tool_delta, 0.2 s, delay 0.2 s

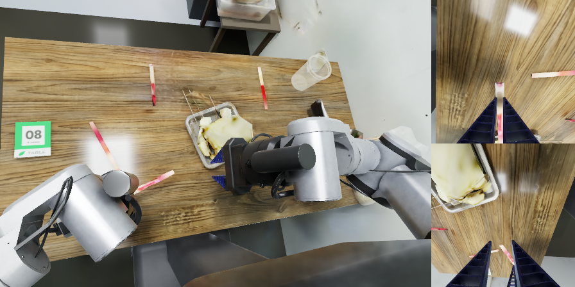R 176 572 82, -18 98 8, 13 10 -99, 33. L -33 649 18, 7 100 7, -48 -3 88, 11. Camera 734, 29 93 24, 95 -30 0

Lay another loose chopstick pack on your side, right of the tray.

R500500500500500500501 L437498491499494520489
